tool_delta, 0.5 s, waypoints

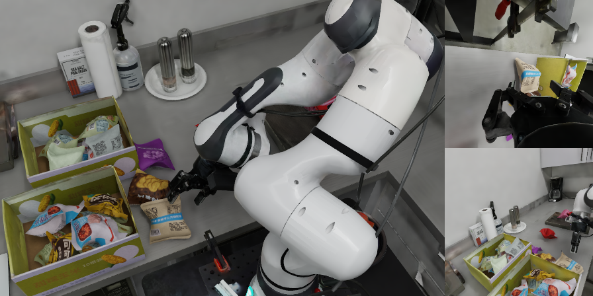R -116 1003 655, -53 79 -30, -71 -61 -35, 88. Camera 1103, -1 76 65, 100 1 0

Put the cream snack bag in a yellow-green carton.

R494505585498501498499
